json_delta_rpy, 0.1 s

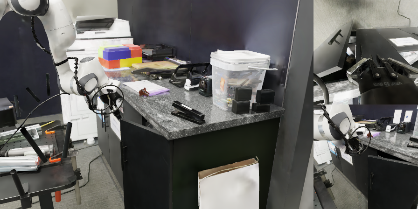R 605 179 35, 40 17 -90, -7 99 15, 18. Camera 310 -1146 579, 34 88 -34, 93 -36 0

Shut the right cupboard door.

{"arm": {"position": {"x": -9.4, "y": -5.8, "z": 2.9}, "rotation": {"roll": -0.8, "pitch": 1.4, "yaw": 0.1}, "grip": 0.22}}
